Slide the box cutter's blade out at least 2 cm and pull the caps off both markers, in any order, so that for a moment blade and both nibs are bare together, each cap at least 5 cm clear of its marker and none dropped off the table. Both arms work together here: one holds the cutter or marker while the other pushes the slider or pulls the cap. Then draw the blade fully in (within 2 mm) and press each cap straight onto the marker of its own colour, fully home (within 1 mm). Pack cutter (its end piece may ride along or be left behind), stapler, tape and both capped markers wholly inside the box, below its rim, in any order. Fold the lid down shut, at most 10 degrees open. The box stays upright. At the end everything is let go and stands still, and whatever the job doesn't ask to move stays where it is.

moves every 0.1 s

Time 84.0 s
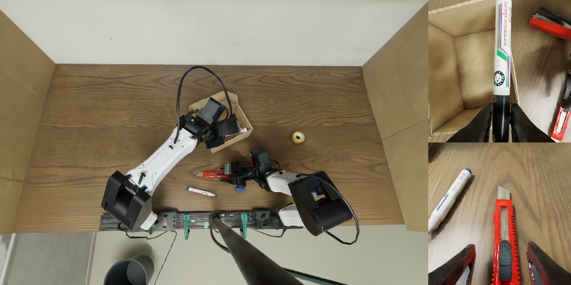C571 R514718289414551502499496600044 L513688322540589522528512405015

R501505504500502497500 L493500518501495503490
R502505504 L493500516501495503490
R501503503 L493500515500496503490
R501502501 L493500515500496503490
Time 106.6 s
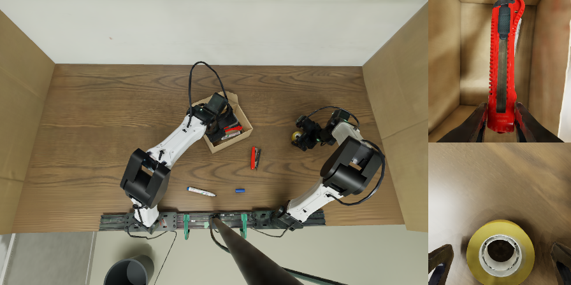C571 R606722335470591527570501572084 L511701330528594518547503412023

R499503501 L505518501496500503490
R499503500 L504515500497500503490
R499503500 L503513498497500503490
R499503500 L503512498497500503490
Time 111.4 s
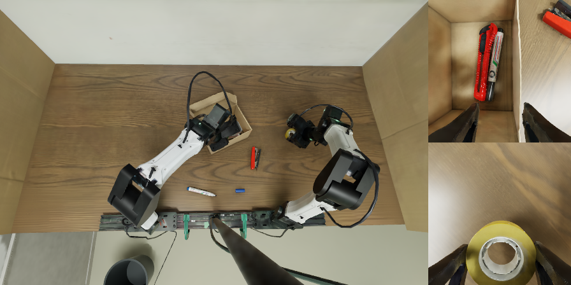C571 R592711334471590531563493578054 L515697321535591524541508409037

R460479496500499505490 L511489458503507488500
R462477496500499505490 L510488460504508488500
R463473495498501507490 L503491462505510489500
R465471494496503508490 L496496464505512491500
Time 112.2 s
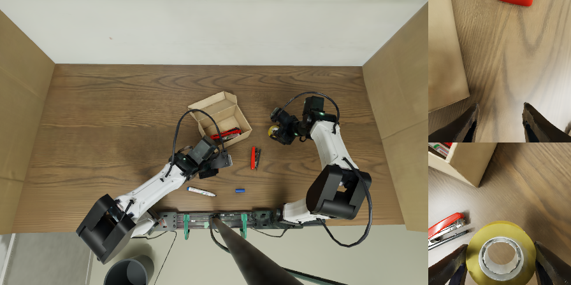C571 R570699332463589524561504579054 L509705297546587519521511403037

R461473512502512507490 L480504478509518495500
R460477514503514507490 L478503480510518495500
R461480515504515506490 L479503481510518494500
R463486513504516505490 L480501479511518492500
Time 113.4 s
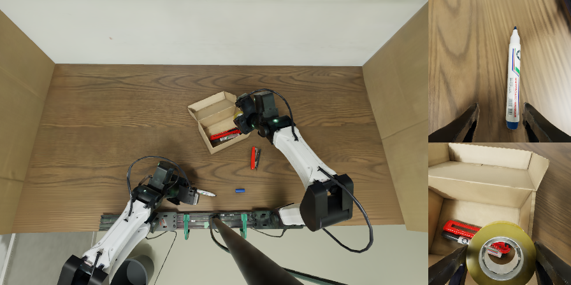C571 R532689343465580549581501558054 L486715274562577512479531407037

R488501510503511500490 L506491499503504494500
R490503509502510500490 L505492500502502495500
R493504508501509499490 L504492501501501495500
R494503508501508499490 L504492501501500495500
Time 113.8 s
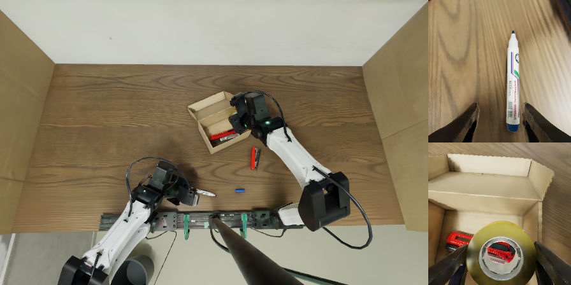C571 R527689344468579552585499553054 L487714274564576512477533408037

R495501509501507500490 L503494501501500496500
R494499510502506500490 L502496501
R493496511503506500490 L501498501
R493494512504505501490
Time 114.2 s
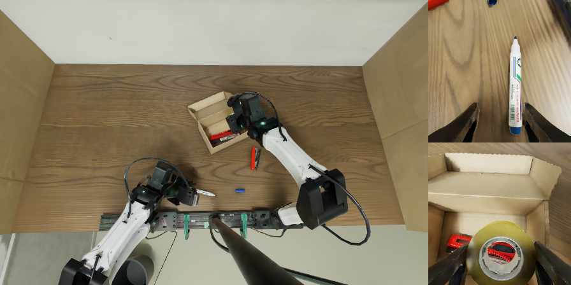C571 R525691344470579553586499551054 L487713274566574512478534409037

R496493512504505501490
R498494510503504501490
R499495509502504500490
R498495509502503500490
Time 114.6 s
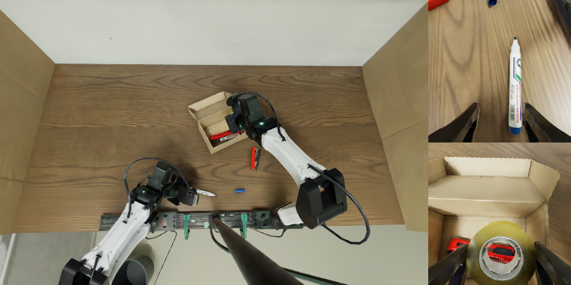C571 R525690345471579554587498549054 L487713274566574512478534409037

R498494509502503501490
R499495508502503501490
R499496506
R500498504
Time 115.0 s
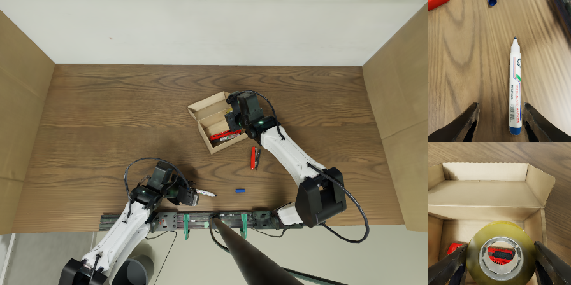C571 R524690346471578555588498548054 L487713274566574512478534409037

R500499502
hold
hold
hold
R497501500 L499503501497500502509
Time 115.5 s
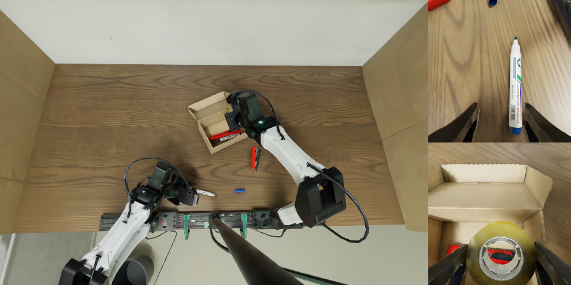C571 R524689347472578556588498547054 L487713274566574512478534409039

R495503500499499500490 L497506501495499503509
R490508500497499499490 L496510501490499505500
R488512499496499499490 L496512503488499506500
R492523498494500497490 L499512505487500506500
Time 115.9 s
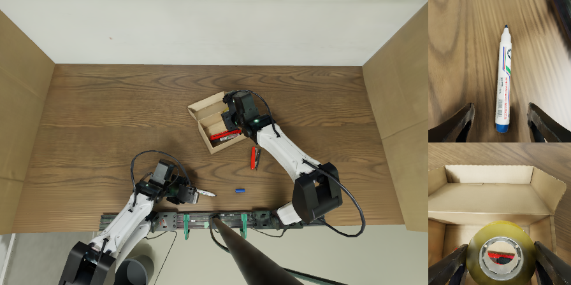C571 R521692348471579554588499548054 L485719272561579502479518404045

R498534496491500496490 L501511506487501506500
R501540498490501495490 L502512507487501506500
R502540498490500495490 L503512508488501505500
R501537500491500496490 L503506507493501503500
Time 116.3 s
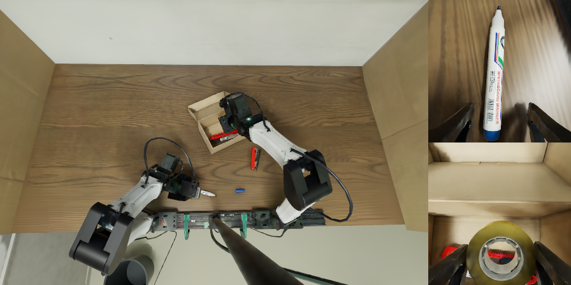C571 R520704347476585546588499548054 L485724271555582486478498402045

R500533500492500496490 L503500508
R500522500494500497490 L502498506
R501520500495500498490 L502498506
R501518500495500498490 L501498506
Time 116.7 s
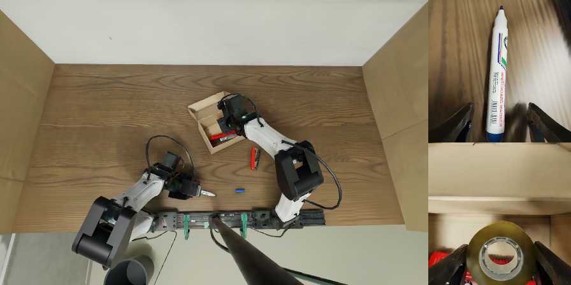C571 R520712348478588541588499548054 L485724272555582485478497402045

R501520499495500498490 L501498505
R501518498495500498490 L501498504
R502515497496500498490 L501499503
R501511498497500498490
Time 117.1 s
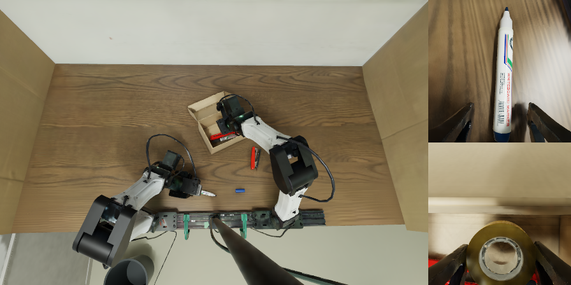C571 R520717349480590538588500548054 L486724273555582486478498403045

R502511497497500498490
R502511497496500498490
R501512497496500499490
R502512497496500499490
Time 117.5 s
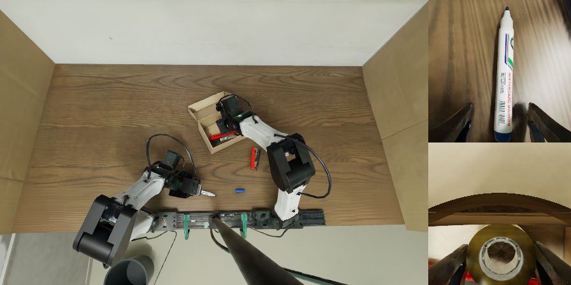C571 R520720349481591537588499548054 L486724273555583486478498403045

R502510496497500499490
R502507496
R502504496
R502504497
R502504496
R502503497
R502503497
R501503497
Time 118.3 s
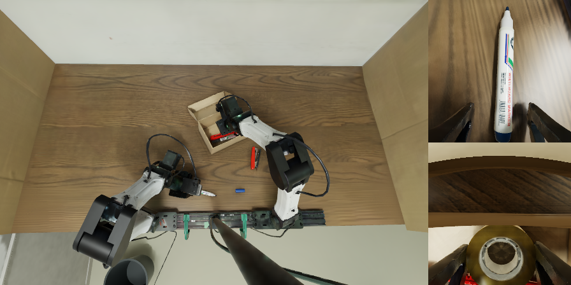C571 R520721349481592535588500548054 L486724274555583486478498403045

R501503497
R501503497
R501502498
R501501498
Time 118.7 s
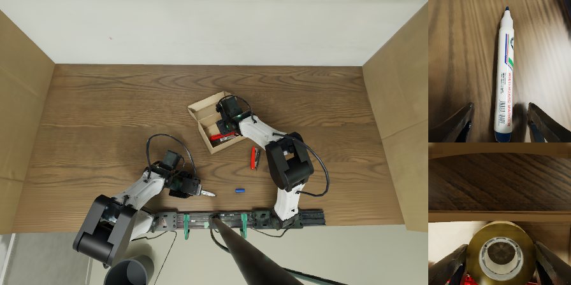C571 R520722348482592535588500548054 L486724274555583486478498403045

R501501498
hold
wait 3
R501500499499500500515
R501500499499500500515
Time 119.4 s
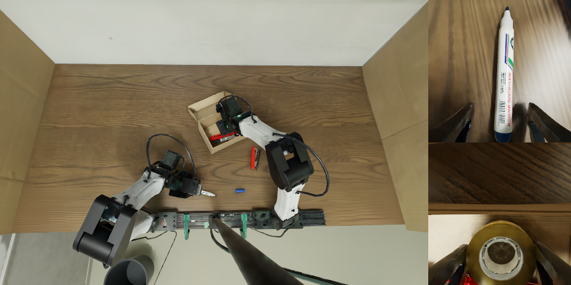C571 R520722348482592534588500548061 L486724274555583486478498403045

R499499500500500500513
R499499502
R499492502502500501500
R500485502504500501500
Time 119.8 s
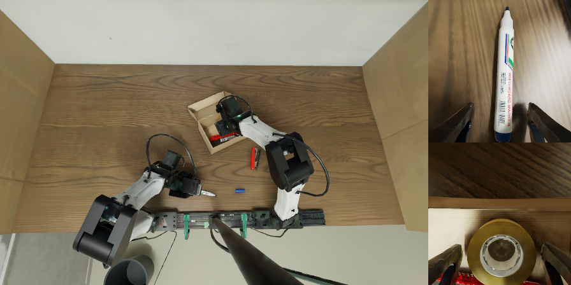C571 R520722348482592534588500548068 L486724274555583486478498403045

R499471502507500503500
R499457502510500504500
R498442505513500506500
R497436506514500507500
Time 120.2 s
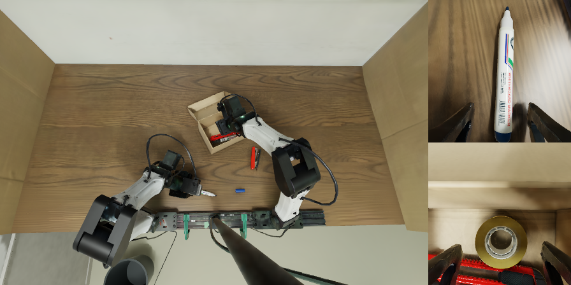C571 R520715347480590538588499548068 L486724274555583486478498403045

R497436504514500507500
R499439502514500507500
R504450488513494506500
R508459475513489505500
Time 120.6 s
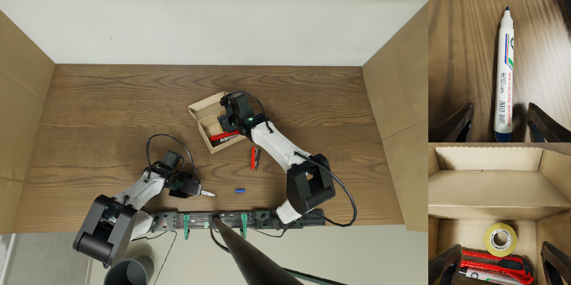C571 R520699348474583550588499548068 L486724274555583486478498403045

R510472466512483504500
R510480463511479503500
R508486471509482502500
R506489470509481501500
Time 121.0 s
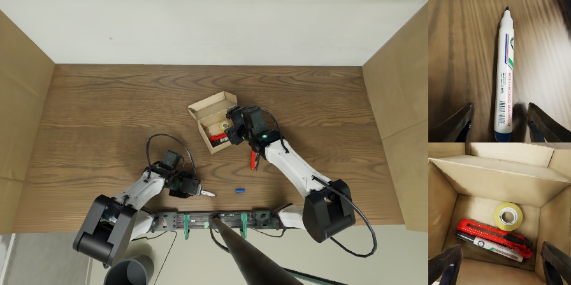C571 R524694335464578551579497561068 L486724274555583486478498403045

R504490467510479502500
R504491470509481502500
R503492469510481502500
R502494466510480502500
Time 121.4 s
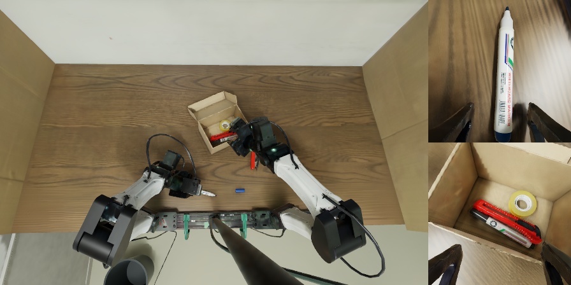C571 R527695324454575548568495573068 L486724274555583486478498403045

R502496467509481501500
R500496467510481501500
R500500464510480501500
R500501465509481501500
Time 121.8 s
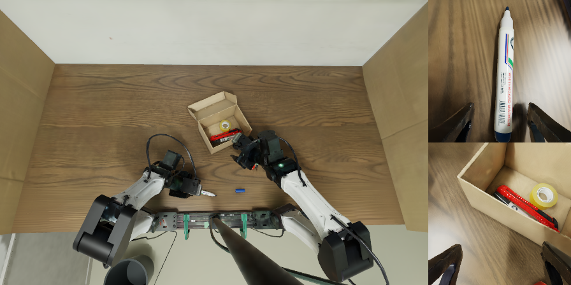C571 R529697311445572543552490585068 L486724274555583486478498403045

R500502465509481502500
R501505463509480502500
R501507464508481501500
R501509464509480502500
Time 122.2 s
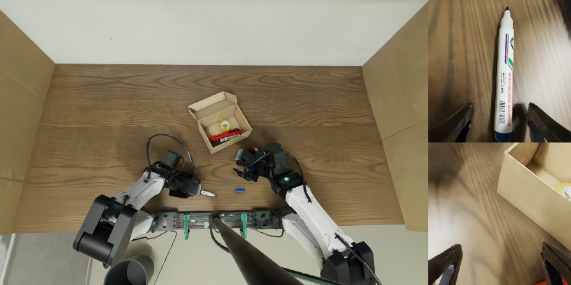C571 R530700300438569537539485591068 L486724274555583486478498403045

R502511464509480502500
R502511466509481502500
R501512467509480503500
R502514466510479504500
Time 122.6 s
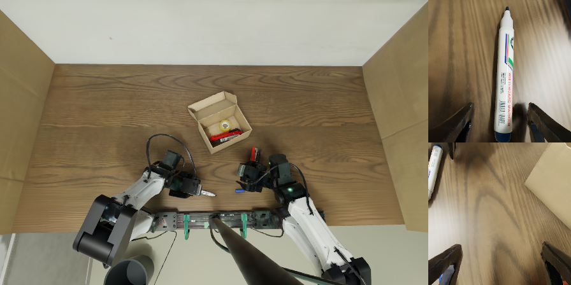C571 R533707288432567529522481596068 L486724274555583486478498403045

R502515467509480504500
R501516468509480504500
R500514473508481505500
R500515475506483504500
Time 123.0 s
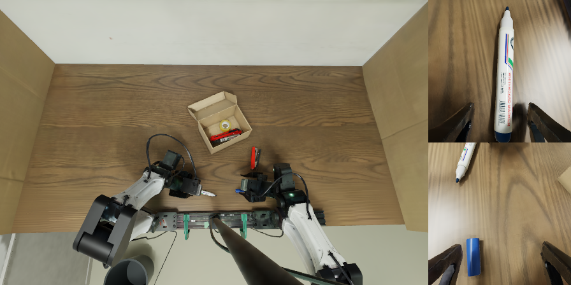C571 R535714278427565520507478597068 L486724274555583486478498403045

R498508483505486504500
R497508490499490504500
R497509495494494503500
R497509498492496503500
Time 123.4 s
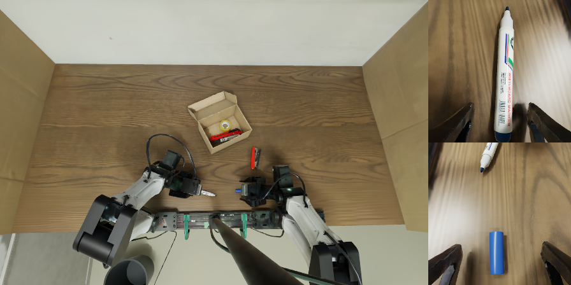C571 R535720273425565508499486599068 L486724274555583486478498403045

R497502503497498503500
R497499507498499503500
R497498510499499502500
R497499510498499502500
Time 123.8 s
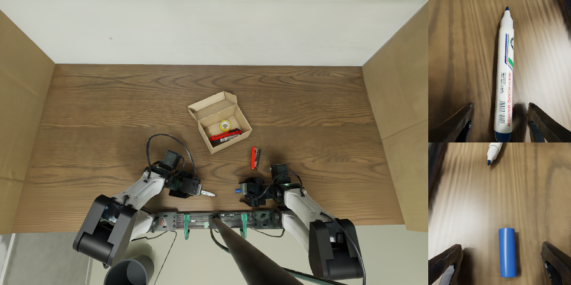C571 R535723271425566502498495600068 L486724274555583486478498403045

R498500509497499502500
R498500510497499502500
R498500510499500502500
R499500509
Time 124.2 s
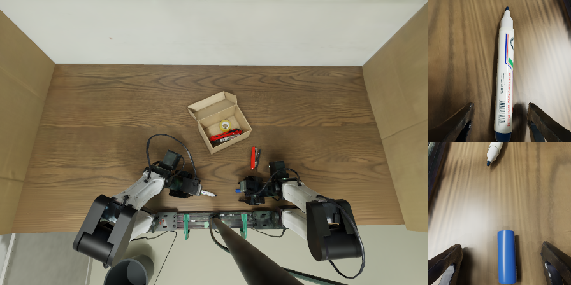C571 R534724272424564496497503600068 L486724274555583486478498403045

R501500507
R502500506
R502500506
R502500506
R502500506
R502500506
R501500506
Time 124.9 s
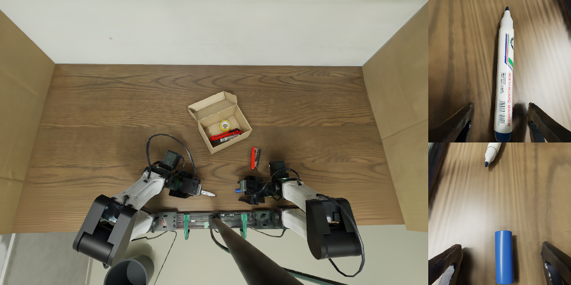C571 R534724272423564497498502600068 L486724274555583486478498403045

R501500505
R500500503
R500500502
hold
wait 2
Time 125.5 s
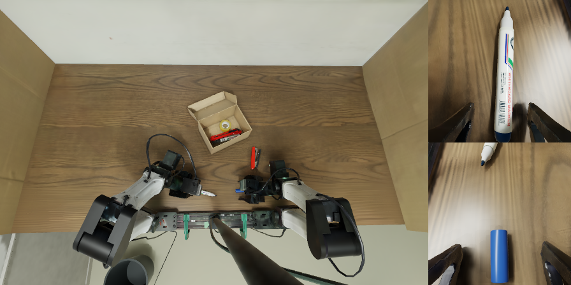C571 R534724273424565498498502600068 L486724274555583486478498403045

R500500500501499500460 L500500500500500500460
R500500499501499500460 L499500500500500500460
R501500499500499500460 L499500500500500500479
R501500498500499500471 L500500500500500500486
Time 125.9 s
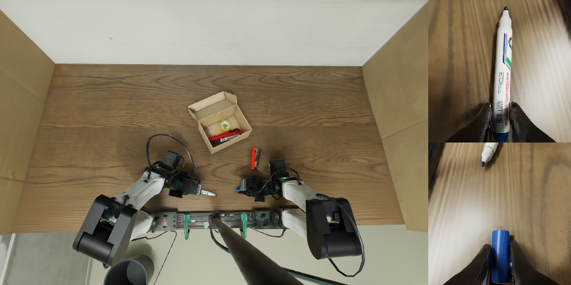C571 R534724273424564498498501600017 L486724273555583486478498403015

R501501498500500500483 L500500501500500500486
R500501498500500500486 L500500500500500500486
R500501497499500500486 L500497501503500499490
R501501497499500500486 L500493501507500497490
R501499498503500500490 L500485501513500495490
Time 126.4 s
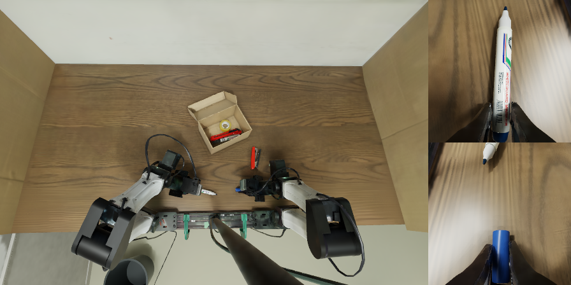C571 R534724274424565498498500600015 L486722275556582490478503403015

R500497498507500500490 L499481498517500493490
R500493497514500501490 L501484505510496496490
R498490496518500503490 L503487514502492500490
R497488496520499504490 L505492525492488503490
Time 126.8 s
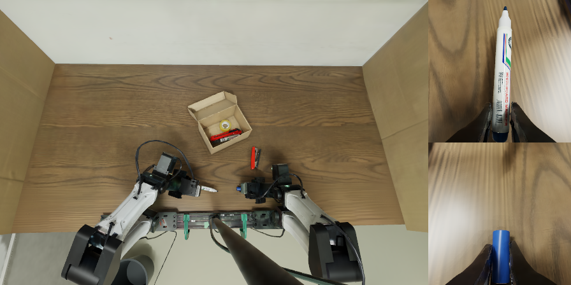C571 R535722275425565511498481598015 L487716278560580500481515403015

R496488496520499505490 L508489536488485504490
R496488494519498505490 L512491537487484504490
R497487493517497504490 L514493534487484504490
R497492493510497504490 L509496521491488503490
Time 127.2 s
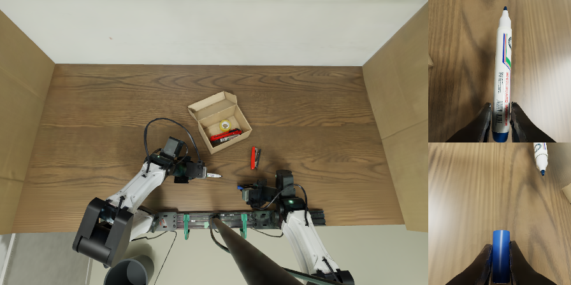C571 R536717276424559527498457590015 L491713289557582498494502400015

R497496495504497504490 L504498510495492502490
R496500492499497504490 L501500502497495501490
R494500491498497504490 L501500501499497501490
R494500490497497504490
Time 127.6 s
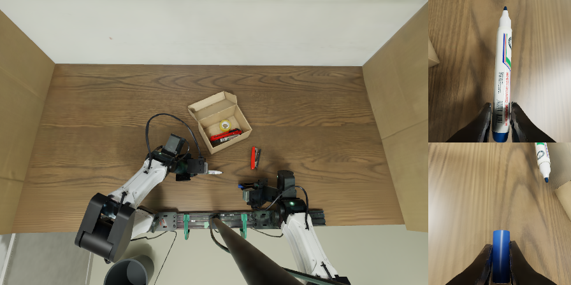C571 R536717277425559529498454589015 L491713290556583498499498400015

R494500490497497504490
R495500492497498504490
R496499495498498503490 L500499502
R497499497499499502490 L500499502
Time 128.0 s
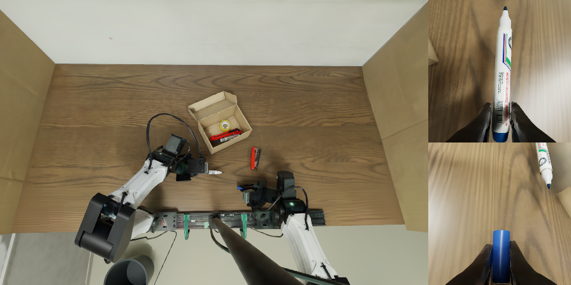C571 R535717275423557527498455589015 L491713290556583498500498400015

R498501497 L501499502
R499501498 L501499502
R500502498
R500502499
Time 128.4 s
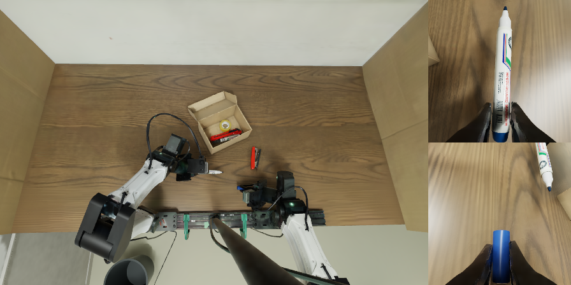C571 R535716275422556527498455589015 L491713291556583498500498400015

R500502499
R500502499
R501502499
R501502499
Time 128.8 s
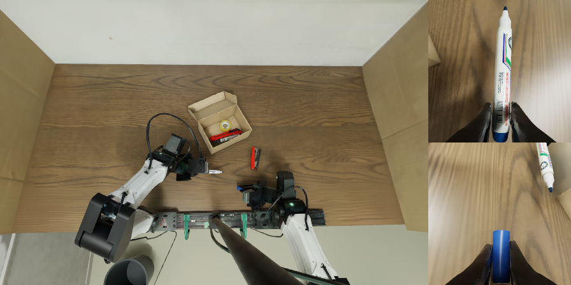C571 R535716275422556527498455589015 L492713291556583499500498400015

R501502499
R501502499
R498501507495501500490 L507499499
R496499516492501501490 L514499499499501499490
R495497521483502500490 L512500499
